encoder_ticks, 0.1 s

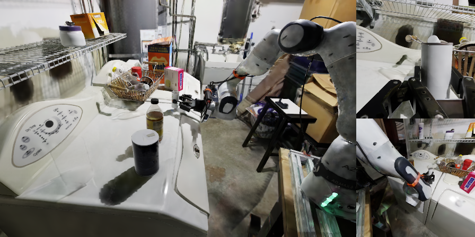R joints -40 43 12 -114 126 99 7, 711 -159 69, 91 36 20, 34 -93 13, 41. Camera 345 625 468, 34 -79 -52, -90 -43 5
1593,2540,2189,754,3479,3174,2126,41

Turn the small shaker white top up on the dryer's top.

1639,2467,2158,709,3471,3202,1865,1
